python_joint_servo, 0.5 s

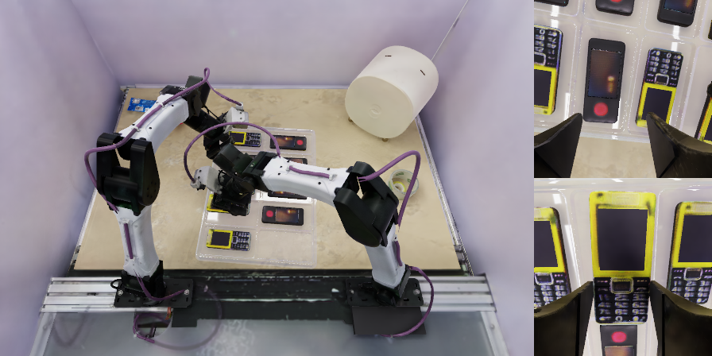R joints 56 119 90 -34 -12 -26, 242 102 62, 5 49 -87, 100 -9 1, 55. L joints -14 120 101 -59 39 66, 403 125 105, -1 -64 -76, -99 -8 8, 65. Camera -111 11 859, 48 -1 -88, 0 -100 1
right.servo_j([0.984, 2.079, 1.576, -0.600, -0.218, -0.446])
right.gripper.move(0.055)
left.servo_j([-0.238, 2.087, 1.754, -1.031, 0.677, 1.147])
left.gripper.move(0.065)

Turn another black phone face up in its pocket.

right.servo_j([0.981, 2.080, 1.557, -0.623, -0.210, -0.455])
right.gripper.move(0.041)
left.servo_j([-0.322, 2.198, 1.762, -0.925, 0.454, 1.234])
